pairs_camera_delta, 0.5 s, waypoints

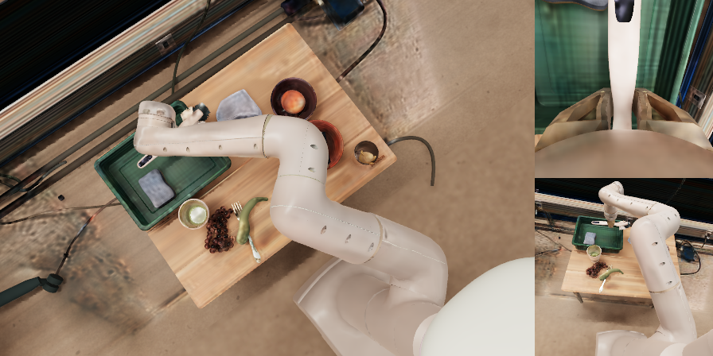R -282 -118 1242, -10 1 99, -68 -73 -6, 29. Camera 1348, 1 -12 -99

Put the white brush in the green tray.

position x=-72 y=+27 z=+19 rotation rx=+2.5 ry=+2.8 rz=+2.2 grip=-29
